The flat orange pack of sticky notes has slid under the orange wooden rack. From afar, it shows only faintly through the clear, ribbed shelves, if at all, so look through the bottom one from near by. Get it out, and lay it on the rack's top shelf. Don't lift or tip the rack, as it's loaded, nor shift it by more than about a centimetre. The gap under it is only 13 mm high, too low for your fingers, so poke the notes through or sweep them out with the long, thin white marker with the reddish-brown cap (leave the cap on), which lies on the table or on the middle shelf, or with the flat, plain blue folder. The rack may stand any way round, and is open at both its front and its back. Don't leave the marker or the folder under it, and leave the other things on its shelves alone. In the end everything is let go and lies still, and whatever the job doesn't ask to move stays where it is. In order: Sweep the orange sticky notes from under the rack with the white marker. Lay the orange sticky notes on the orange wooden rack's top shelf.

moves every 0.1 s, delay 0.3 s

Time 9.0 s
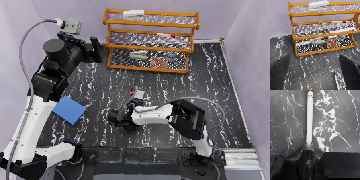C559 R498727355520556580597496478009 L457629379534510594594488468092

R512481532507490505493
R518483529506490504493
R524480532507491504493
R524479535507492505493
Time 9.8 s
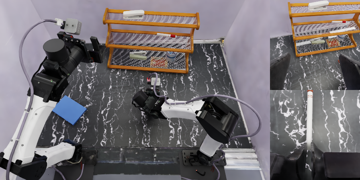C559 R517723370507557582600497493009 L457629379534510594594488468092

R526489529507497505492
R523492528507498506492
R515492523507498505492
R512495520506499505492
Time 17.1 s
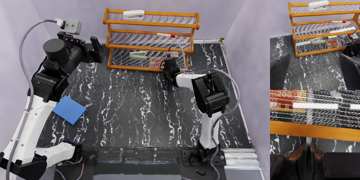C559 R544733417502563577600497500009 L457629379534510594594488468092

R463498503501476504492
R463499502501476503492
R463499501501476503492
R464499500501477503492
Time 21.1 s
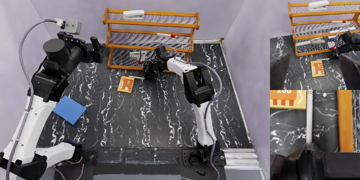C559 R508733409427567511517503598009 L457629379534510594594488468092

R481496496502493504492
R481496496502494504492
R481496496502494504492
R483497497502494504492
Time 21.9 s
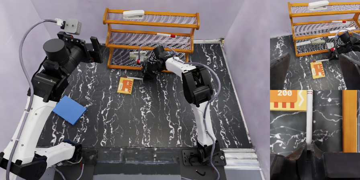C559 R505733408426566507513504599009 L457629379534510594594488468092

R497497502
R497497502
R498498502
R498498502
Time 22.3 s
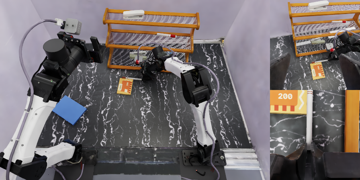C559 R503733408425565506511504599009 L457629379534510594594488468092

R499498502
R499498502
R499498502
R500498503501500501522
R500498503501500501522
R501498503501501501520
R502498504
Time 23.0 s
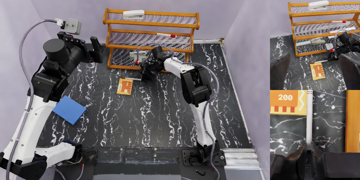C559 R503733407424565505510504599009 L457629379534510594594488468092

R502498504
R502498503
R503499503
R502482500501503504500
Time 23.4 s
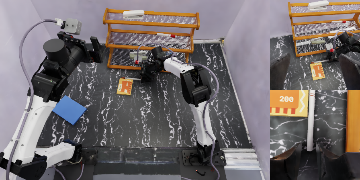C559 R502732407423564505509504599030 L457629379534510594594488468092

R502466498501505509500
R498462494503512510507
R494459492504518511507
R487457495508523511512
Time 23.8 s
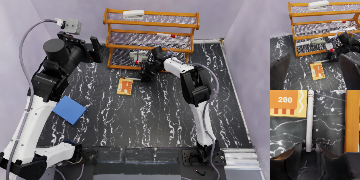C559 R502732407423563506510503599030 L457629379534510594594488468092

R481458501511527511507
R478461503512528510511
R479463504512530510507
R482463507512532510512
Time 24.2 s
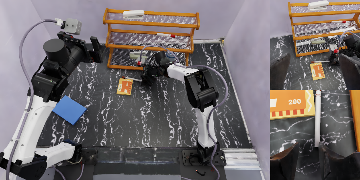C559 R502729401421560516525507597040 L457629379534510594594488468092

R485461508512533511508
R486461508512534511512
R487461508513534512507
R488463507513534512511
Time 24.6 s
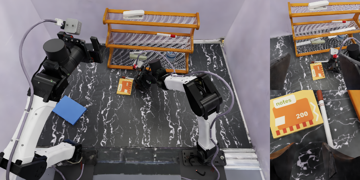C559 R496727396426556537547504588053 L457629379534510594594488468092

R489465506512534512507
R491467506512535511510
R492468506512536510506
R493472505513536508509
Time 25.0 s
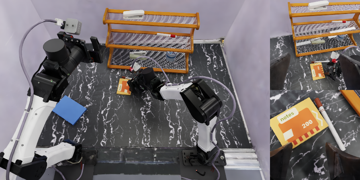C559 R491725392436550558568501574066 L457629379534510594594488468092

R494478504512537507505
R495485504511537506508
R494489505510537506505
R495491504510537505509
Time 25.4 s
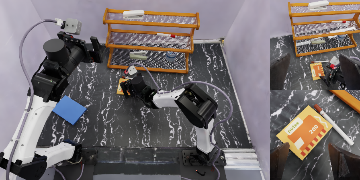C559 R485723389452543576584499554076 L457629379534510594594488468092

R497492502510537504506
R503491503508530503500
R506494502507528502505
R509496503506526501505
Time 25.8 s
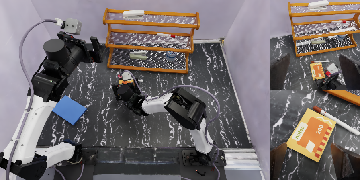C559 R479723387474536589596498529085 L457629379534510594594488468092

R507496503506525501500
R507499501505520500500
R510501501504516499500
R512501504503513498500
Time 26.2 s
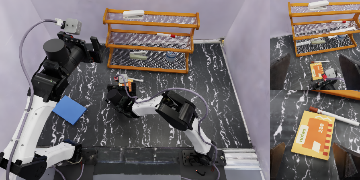C559 R476724387493532595600500507091 L457629379534510594594488468092

R510500506503512499500
R508499506504511499500
R508496505504509499500
R508494504504508499500
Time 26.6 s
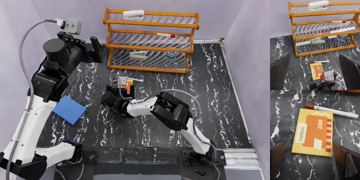C559 R476727386503531595600500497091 L457629379534510594594488468092

R508491503504506498500
R506489504504506499500
R506489504504505499500
R506489504504505499500
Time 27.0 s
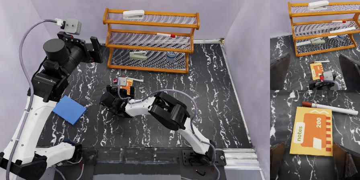C559 R477729387507531595600500493091 L457629379534510594594488468092

R505491503503504499500
R504493502502503499500
R502495501
R502498501
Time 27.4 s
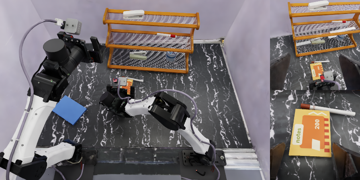C559 R477728387509530595600500491091 L457629379534510594594488468092

hold
hold
hold
R499503502500500501500
